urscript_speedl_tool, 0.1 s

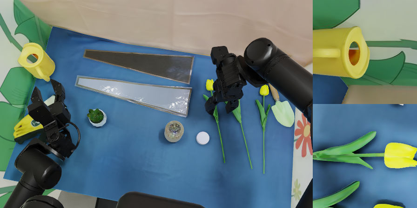R 223 939 244, 3 98 -20, 99 0 13, 51. L -385 902 318, -45 39 80, 87 -1 49, 51. Camera 1011, 0 96 27, 100 0 0

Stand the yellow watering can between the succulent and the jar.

speedl(in_tool([0.000, 0.000, 0.000, 0.00, 0.00, 0.00]), a=5) # right
rq_move(137) # right
speedl(in_tool([-0.001, -0.001, 0.031, 0.00, 0.00, 0.00]), a=5) # left
rq_move(137) # left
